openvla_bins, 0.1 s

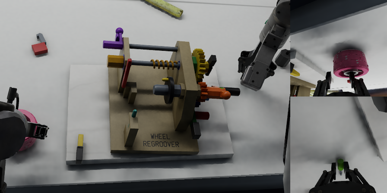R 257 -46 1000, -15 55 82, -90 -41 12, 18. L -226 60 775, -8 8 99, -97 -24 -6, 40. Camera 750, 19 -56 -81

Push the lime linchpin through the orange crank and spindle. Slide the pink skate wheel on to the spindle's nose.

127 128 128 129 127 129 0 127 129 128 118 125 127 143
